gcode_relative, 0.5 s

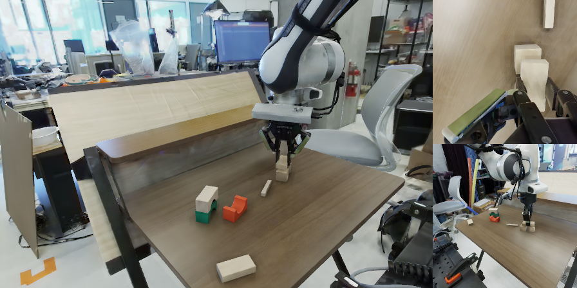R 674 -109 48, 1 -2 -100, 88 48 0, 28. Camera 227 426 369, 77 -53 -37, -58 -81 -4

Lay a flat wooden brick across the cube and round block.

G91 G1 X-0.5 Y0.3 Z0.9 A0.2 B-0.1 C0.0 S0.0
